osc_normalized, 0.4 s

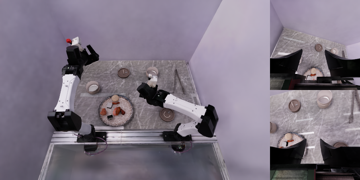R 266 -82 192, 80 0 -59, -9 -99 -12, 53. L 443 291 350, 93 -6 -35, 8 -93 36, 89. Camera -177 20 954, 52 -2 -86, -1 -100 2

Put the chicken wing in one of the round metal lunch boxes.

[-0.139, 0.243, -0.106, -0.019, 0.098, -0.018, -0.19, 0.000, 0.000, 0.000, 0.000, 0.000, 0.000, -1.00]
